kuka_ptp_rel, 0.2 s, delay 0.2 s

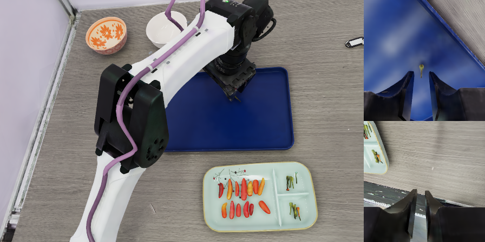R joints 14 65 47 -59 -13 18, 164 -211 104, 17 28 -95, -1 -96 -29, 13. L joints -32 143 128 -72 -17 -78, 422 60 32, 20 22 -96, 72 -69 -1, 25. Camera 0 0 704, 44 22 -87, 10 -97 -20

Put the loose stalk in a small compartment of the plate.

R: GRIP(12.9)
L: PTP_REL {A1 0.05, A2 -0.05, A3 -0.04, A4 0.07, A5 0.01, A6 0.05}
L: GRIP(26.0)
